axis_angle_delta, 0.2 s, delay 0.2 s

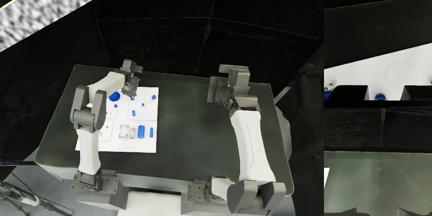R 345 -246 242, 76 0 -65, 0 -100 -1, 72. L 454 160 32, 42 -8 -90, -19 -98 0, 12. Camera -118 -25 899, 51 2 -86, 7 -100 3

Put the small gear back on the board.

right position: 0.0 0.0 0.0; gripper: 7.4
left position: 0.0 0.0 0.2; rotation: -0.16 -0.43 0.89 0.4; gripper: 0.0
